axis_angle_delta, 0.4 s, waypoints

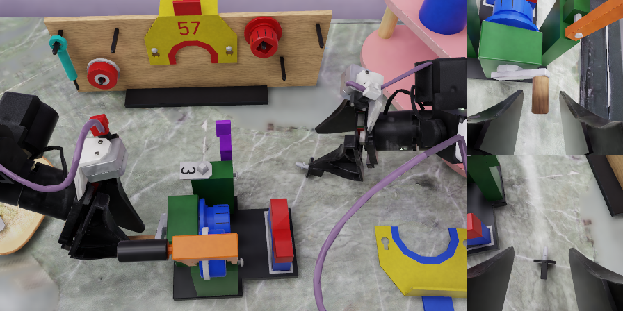R 381 -139 103, 19 92 -34, 98 -18 5, 63. L 215 129 141, -12 -88 -45, -94 -5 35, 44. Camera 5 -10 706, 51 1 -86, 1 -100 -1

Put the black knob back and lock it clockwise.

right position: 0.3 -1.1 -2.6; rotation: 0.35 0.50 -0.80 4.2; gripper: 6.2
left position: 0.0 0.0 0.0; gripper: 4.4
